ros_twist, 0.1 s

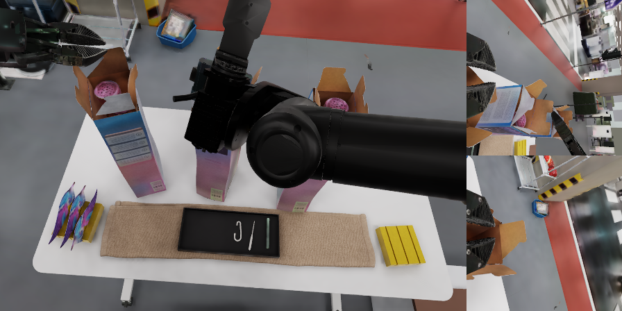R 589 -6 508, 82 -4 -57, -20 -96 -21, 15. L 633 230 510, 30 -89 -35, -95 -26 -14, 17. Camera 156 2 937, 50 -5 -86, -1 -100 5

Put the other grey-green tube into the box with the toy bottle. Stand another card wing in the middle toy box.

right_twist: {linear: {x: -0.148, y: -0.042, z: 0.018}, angular: {x: -0.82, y: 0.12, z: 0.58}}
right_gripper: {position: 0.023}
left_twist: {linear: {x: -0.072, y: 0.129, z: 0.014}, angular: {x: 0.28, y: -0.26, z: -0.26}}
left_gripper: {position: 0.018}
